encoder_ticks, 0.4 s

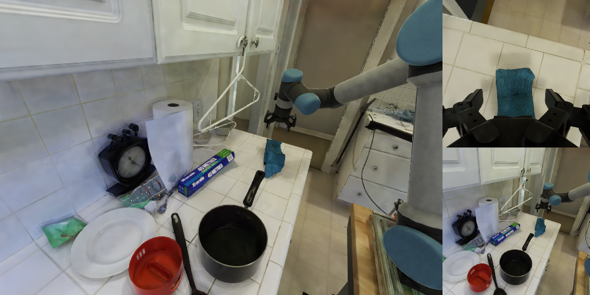R joints -223 -66 101 -141 -100 30, 540 -389 139, 8 -32 -94, -97 -26 0, 85. Camera 387 527 530, 39 -77 -51, -87 -48 7
-495,1294,3196,439,907,2387,85

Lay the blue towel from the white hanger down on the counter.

-494,1291,3197,439,906,2388,85
